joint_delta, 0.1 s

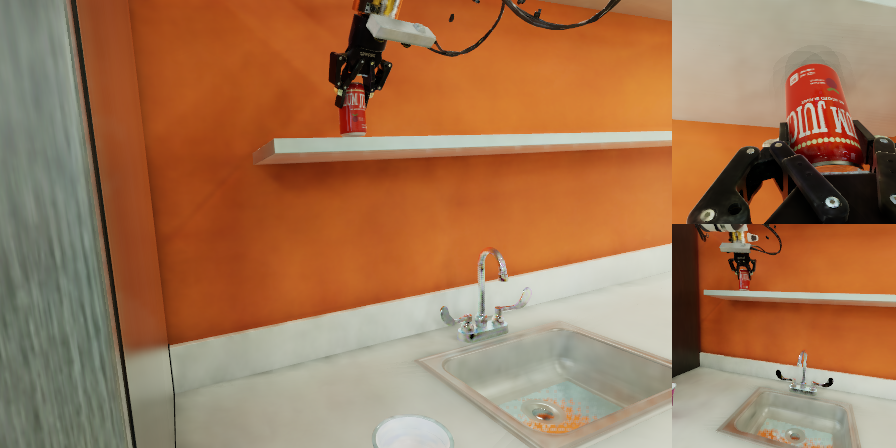R joints 5 17 3 -66 2 112 -7, 742 105 588, 48 11 -87, -21 98 1, 58. Camera -35 466 450, 92 -37 -13, -38 -92 -6

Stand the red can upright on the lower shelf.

R499491500475501515499459
